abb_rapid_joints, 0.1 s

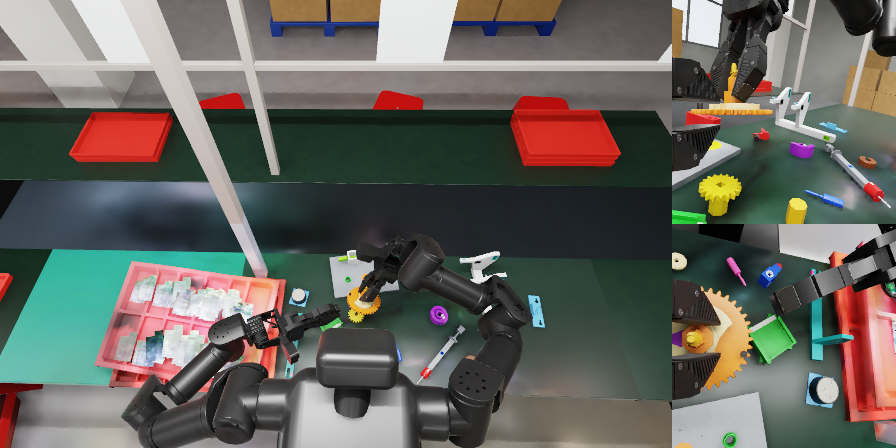R joints -58 -40 56 -121 -14 76 81, 363 -40 174, -25 43 -87, 97 6 -25, 27. L joints 21 59 -8 -128 -38 -26 -11, 308 50 166, 43 -88 -21, -26 10 -96, 22. Camera -89 12 1319, 53 3 -85, 3 -100 -2
T_ROB_R: MoveAbsJ [-58.1,-39.6,56.0,-121.4,-13.8,76.5,81.2], vmax, fine, tool0;
T_ROB_R: g_MoveTo 27.0;
T_ROB_L: MoveAbsJ [21.3,58.6,-8.1,-128.0,-37.7,-26.3,-10.7], vmax, fine, tool0;
T_ROB_L: g_MoveTo 21.9;

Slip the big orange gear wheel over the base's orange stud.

T_ROB_R: g_MoveTo 0.0;
T_ROB_L: MoveAbsJ [17.4,56.1,-11.8,-127.1,-38.6,-25.5,-12.7], vmax, fine, tool0;
T_ROB_L: g_MoveTo 20.4;
